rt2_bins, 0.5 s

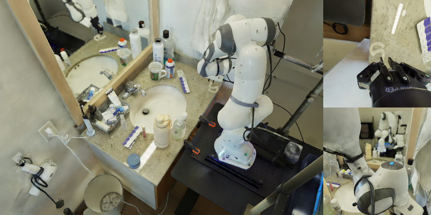R 289 -396 64, 3 -17 -98, 99 14 1, 26. Camera -1 673 1193, 32 -50 -81, -84 -54 0

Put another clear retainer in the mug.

0 128 128 128 128 128 128 176
